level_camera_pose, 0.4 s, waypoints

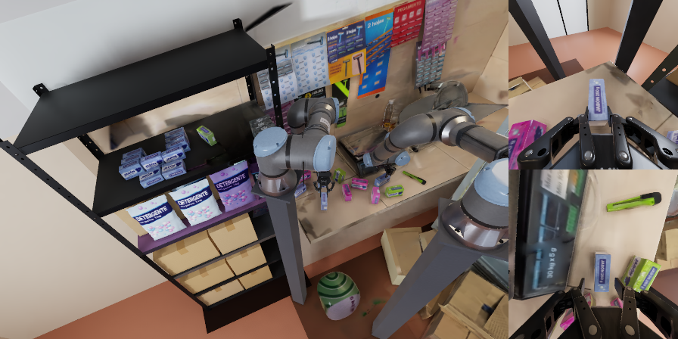R 586 1330 1072, 0 100 0, 48 0 -88, 64. L 196 1351 966, -12 71 -69, -98 0 17, 37. Camera 1428, -14 72 68, 98 19 0
R646833518500600500548500412064 L549838491488571431402500517037

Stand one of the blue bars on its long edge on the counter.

R649843517500600500546500411064 L549843491488571431402500518000
